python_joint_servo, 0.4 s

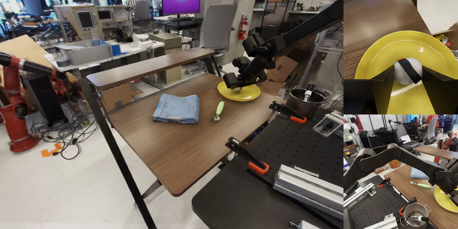R joints -21 149 109 -16 0 0, 569 -215 28, 53 -20 -82, -35 -94 -1, 38. Camera 217 449 379, 63 -51 -58, -64 -77 -2
arm.servo_j([-0.362, 2.595, 1.909, -0.282, -0.006, 0.002])
arm.gripper.move(0.038)

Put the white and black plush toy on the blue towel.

arm.servo_j([-0.362, 2.575, 1.911, -0.304, -0.007, 0.002])
arm.gripper.move(0.035)
